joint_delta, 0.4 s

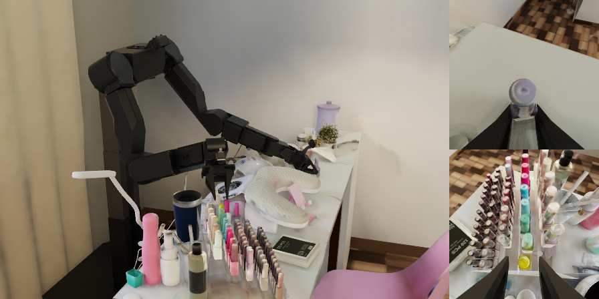R joints -30 13 4 -81 20 -58 81, 500 -422 187, 35 -65 -67, -88 -47 0, 34. L joints 43 1 1 30 7 26 -16, 666 275 24, 73 36 -58, 45 -90 0, 25. Camera 989 -1729 848, -32 88 -34, 94 34 0

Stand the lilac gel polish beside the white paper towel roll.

R492493460529466535499501 L496501498508498502497514
